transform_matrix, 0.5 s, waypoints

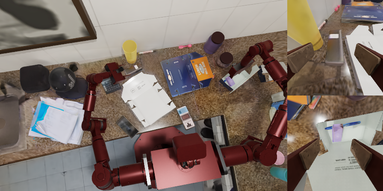R 474 -526 137, -15 -7 -99, 35 -94 1, 56. L 646 208 97, 28 -76 -58, -95 -31 -4, 74. Camera 164 163 1345, 22 -4 -98, -17 -99 0
right matrix: 0.923 0.353 -0.152 0.474 0.347 -0.936 -0.068 -0.526 -0.167 0.010 -0.986 0.137; gripper: 0.056
left matrix: 0.149 -0.949 0.277 0.646 -0.564 -0.312 -0.764 0.208 0.812 -0.043 -0.582 0.097; gripper: 0.074

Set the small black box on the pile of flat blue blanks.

right matrix: 0.925 0.346 -0.159 0.473 0.341 -0.938 -0.063 -0.529 -0.171 0.004 -0.985 0.133; gripper: 0.055
left matrix: 0.155 -0.947 0.283 0.651 -0.558 -0.320 -0.766 0.210 0.815 -0.039 -0.578 0.090
